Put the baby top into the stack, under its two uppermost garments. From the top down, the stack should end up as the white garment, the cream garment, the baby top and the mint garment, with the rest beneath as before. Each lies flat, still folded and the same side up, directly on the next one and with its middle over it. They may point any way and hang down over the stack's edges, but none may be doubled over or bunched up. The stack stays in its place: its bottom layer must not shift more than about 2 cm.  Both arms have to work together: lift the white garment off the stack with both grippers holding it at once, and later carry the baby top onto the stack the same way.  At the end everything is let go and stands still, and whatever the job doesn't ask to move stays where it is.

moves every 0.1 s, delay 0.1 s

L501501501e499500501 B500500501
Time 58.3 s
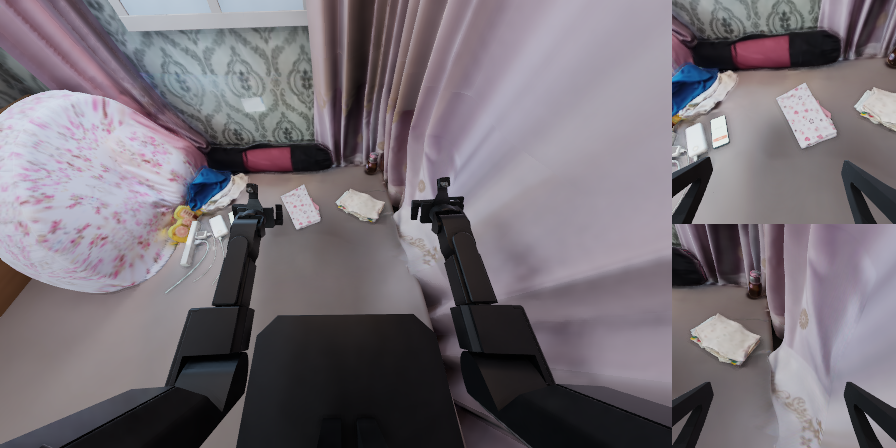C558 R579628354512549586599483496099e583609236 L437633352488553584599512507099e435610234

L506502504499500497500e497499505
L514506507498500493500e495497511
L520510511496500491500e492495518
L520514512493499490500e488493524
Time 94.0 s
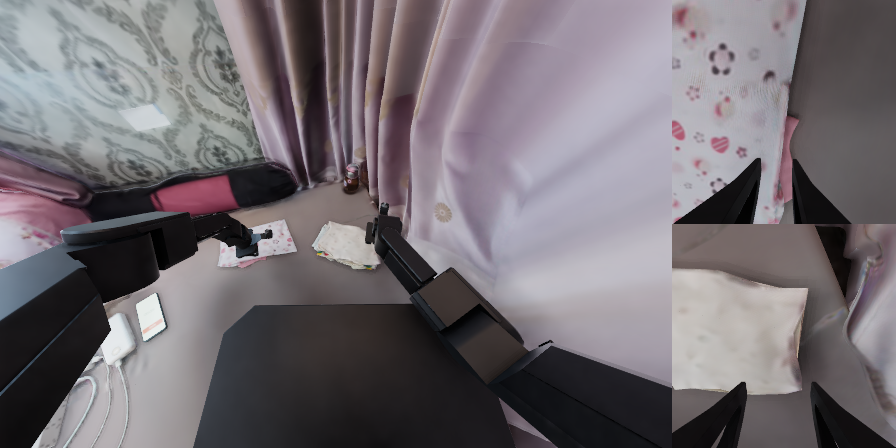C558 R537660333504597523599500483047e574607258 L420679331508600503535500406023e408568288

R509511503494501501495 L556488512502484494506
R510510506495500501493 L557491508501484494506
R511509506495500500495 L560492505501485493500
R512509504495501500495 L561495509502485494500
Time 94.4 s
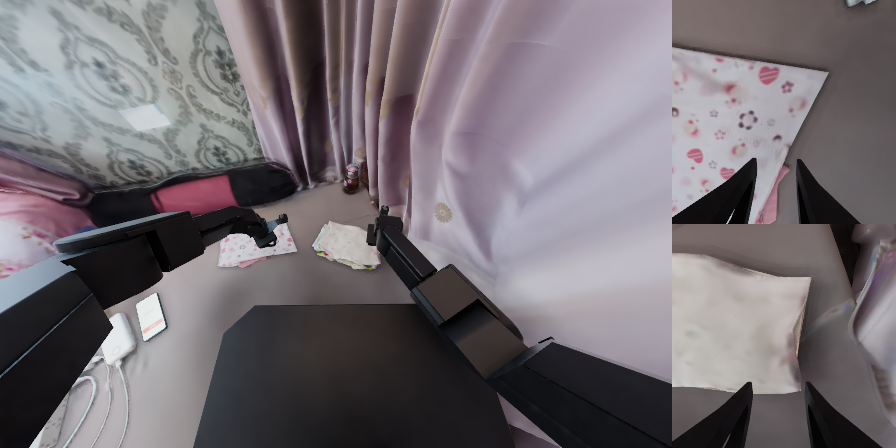C558 R536657331502599516598501483038e572599257 L435665338510599510557502418030e405563286

R513510505495501500500 L566497509501485493500
R513510506495501500500e507493515 L566503507501484494500
R513509506495501499500e507492516 L562507508501484495500
R514509506495499498500 L561510506501484495500
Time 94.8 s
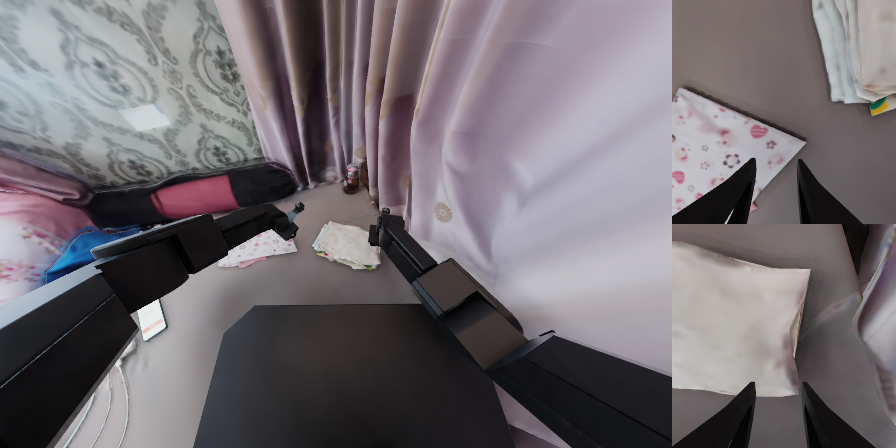C558 R538661331500600508598502482035e573598260 L455662346511598518576503435031e413569286

R511510503494499500500 L558512507501483495500
R510510503495500499500 L551513506500484496500
R511509504496501499500 L543515505499484498500
R508506504497501500500 L531513502499487499500
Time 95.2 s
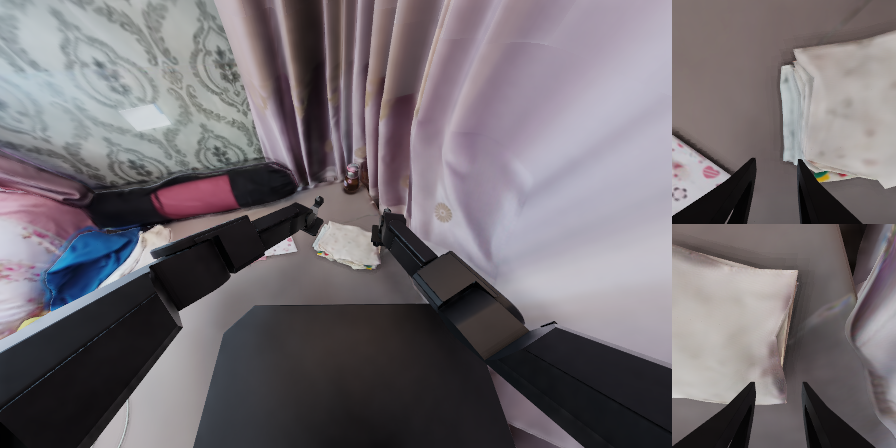C558 R541665331500600502599500483035e573596264 L476663351511596525589502454031e428575289

R506504504497500500500 L523513498498492499500
R504502504 L509512495498496499500
R503499505 L500511494498497500500
R502499504 L498509493
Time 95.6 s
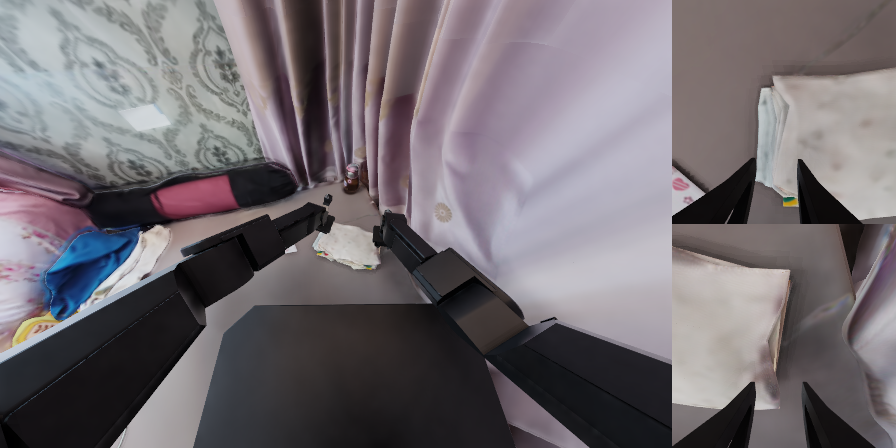C558 R543667331500600498599500484035e573595266 L484664353510596527592502462031e437577290

R501499504 L500509493
R502499504 L501509492
R502500502 L501509493
L499508494
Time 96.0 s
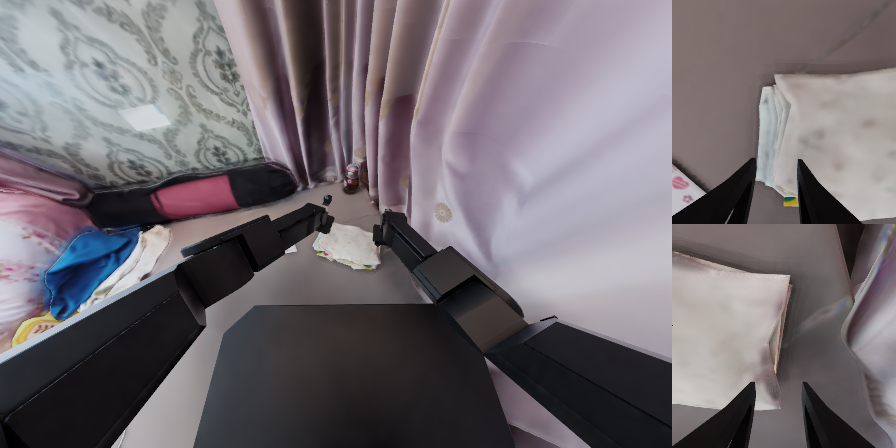C558 R543666332500600499599500484035e573595266 L484665353509596527593501463031e437577290

L499505497
L501502499
L501501499
L502501499
L502501500
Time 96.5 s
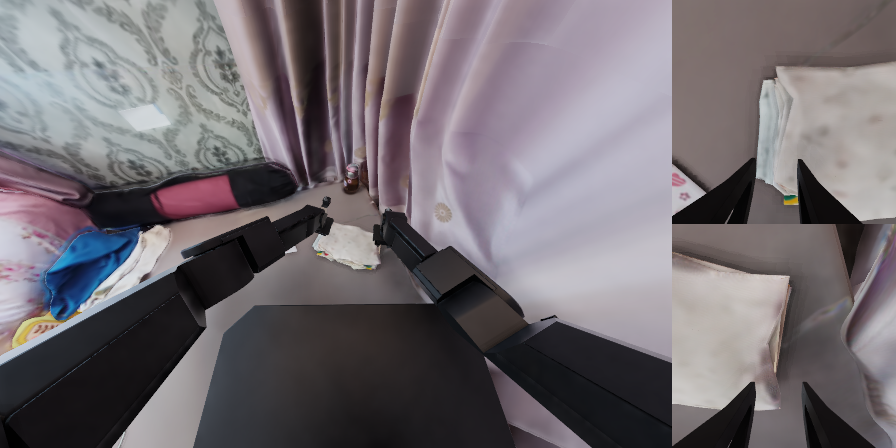C558 R543666332500600499599500483035e573595266 L483666352509596526593501464031e437578290

hold
hold
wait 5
R499503500 L500504500
R498506500500501500500 L500507500500501500500
